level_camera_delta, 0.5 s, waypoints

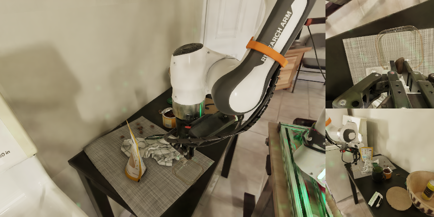R 67 446 416, 4 100 0, -82 3 -57, 16. Camera 542, -2 54 84, 100 4 0

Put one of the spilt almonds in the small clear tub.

R482555487500493503485
